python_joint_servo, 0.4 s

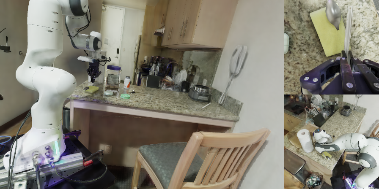R joints 21 1 19 -123 -1 123 24, 413 336 61, -3 -3 -100, -25 97 -3, 7. Camera -200 -662 349, 74 60 -29, 66 -74 16
arm.servo_j([0.358, 0.026, 0.326, -2.151, -0.012, 2.143, 0.414])
arm.gripper.move(0.007)

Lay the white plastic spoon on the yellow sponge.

arm.servo_j([0.351, -0.132, 0.272, -2.386, 0.053, 2.264, -0.025])
arm.gripper.move(0.000)
